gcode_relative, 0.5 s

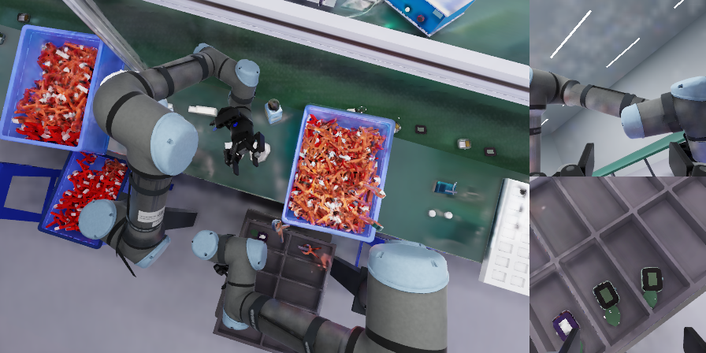R -30 39 9, -21 -30 -93, -82 57 0, 88. L 267 96 253, -84 -37 39, -53 72 -45, 67. Camera 149 1 1008, 15 4 -99, 29 -96 0

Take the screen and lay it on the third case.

T1 G91 G1 X-0.5 Y0.2 Z-1.4 A0.1 B0.0 C0.2 S87.6
T2 G91 G1 X0.0 Y0.0 Z0.0 A0.0 B0.0 C0.0 S67.6
